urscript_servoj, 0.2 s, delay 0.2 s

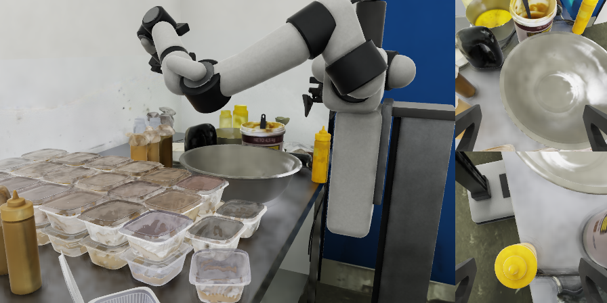R joints -3 136 -54 -89 60 -69 -69, 174 -504 246, 8 53 -84, 98 -19 -4, 89. L joints -55 14 -26 -95 9 41 -87, 493 -101 397, -19 -77 -61, -97 25 -1, 87. Camera -99 957 486, 38 -89 -25, -92 -40 2
servoj([-0.0567, 2.3700, -0.9348, -1.5525, 1.0424, -1.2011, -1.1986]) # right
rq_move(3) # right
servoj([-0.9533, 0.2399, -0.4599, -1.6587, 0.1505, 0.7178, -1.5149]) # left
rq_move(7) # left

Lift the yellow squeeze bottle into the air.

servoj([-0.0869, 2.2083, -1.2084, -1.4116, 1.3364, -1.2322, -1.2340]) # right
servoj([-1.0410, 0.1821, -0.5516, -1.5775, 0.2373, 0.6059, -1.5526]) # left
rq_move(4) # left
